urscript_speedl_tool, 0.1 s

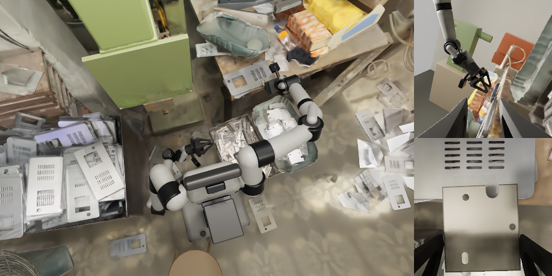R 349 1229 648, -19 90 39, 93 3 37, 73. L 14 1251 332, 92 -32 23, 38 88 -28, 30. Camera 1302, 0 96 28, 100 0 0

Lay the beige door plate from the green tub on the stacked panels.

speedl(in_tool([0.070, -0.013, 0.089, -0.07, 0.09, 0.08]), a=5) # right
rq_move(61) # right
speedl(in_tool([0.000, 0.000, 0.000, 0.00, 0.00, 0.00]), a=5) # left
rq_move(169) # left
